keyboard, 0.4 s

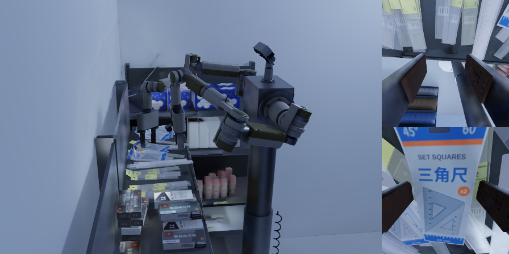R -222 765 1850, -1 99 -12, 50 11 86, 83. L -48 640 1535, 6 100 3, -19 -2 98, 50. Camera 793, 0 34 94, 100 0 0

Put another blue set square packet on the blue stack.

R> d1 f2 L> x1
